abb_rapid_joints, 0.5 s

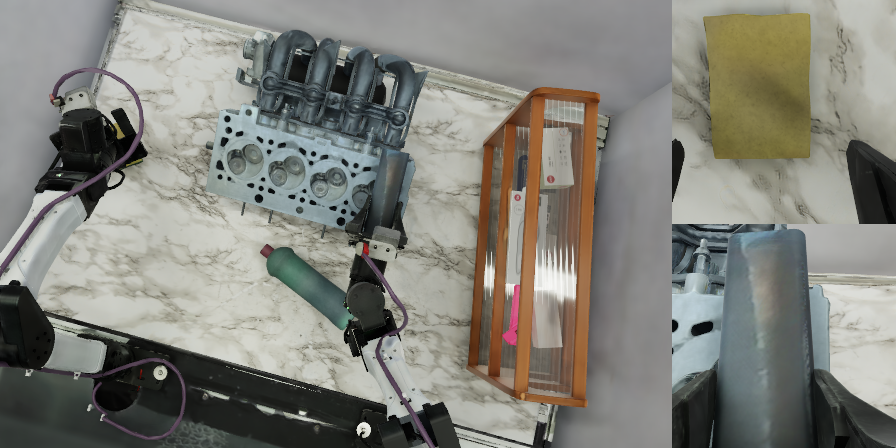R joints 34 97 37 64 32 -5, 422 -136 186, 100 2 5, 2 -100 5, 50. L joints 10 101 65 -14 -18 -21, 418 425 87, 54 42 -73, 60 -80 -1, 87. Camera 249 -94 1072, 13 4 -99, 25 -97 0
T_ROB_R: MoveAbsJ [33.9,97.4,36.8,63.9,32.4,-4.7], vmax, fine, tool0;
T_ROB_R: g_MoveTo 49.7;
T_ROB_L: MoveAbsJ [9.8,101.3,65.1,-13.8,-18.3,-20.8], vmax, fine, tool0;
T_ROB_L: g_MoveTo 87.4;

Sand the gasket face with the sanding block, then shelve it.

T_ROB_R: MoveAbsJ [31.2,97.4,34.8,71.6,31.1,-3.9], vmax, fine, tool0;
T_ROB_R: g_MoveTo 29.6;
